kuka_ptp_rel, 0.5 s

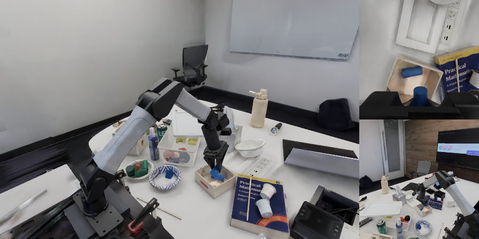R joints -8 143 103 -36 11 -20, 459 -112 97, 20 -22 -95, 16 -95 26, 26. Camera -105 -469 663, 63 63 -44, 69 -72 -4

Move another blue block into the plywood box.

PTP_REL {A1 0.04, A2 1.43, A3 -0.04, A4 0.72, A5 0.45, A6 0.36}
GRIP(14.6)
